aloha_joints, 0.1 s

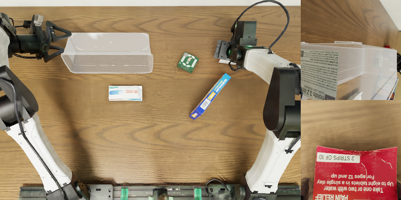R joints -1 126 81 -10 5 6, 530 -277 28, 57 -9 -82, -17 -99 -1, 76. L joints 25 144 128 -72 59 6, 503 333 123, 39 -76 -52, 12 -52 85, 94. Camera 61 34 787, 33 0 -95, 0 -100 0
[0.440, 2.512, 2.232, -1.253, 1.031, 0.106, 0.99, -0.015, 2.192, 1.409, -0.167, 0.080, 0.102, 0.81]

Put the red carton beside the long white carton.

[0.440, 2.512, 2.232, -1.253, 1.031, 0.106, 1.00, -0.014, 2.193, 1.402, -0.171, 0.085, 0.109, 0.71]
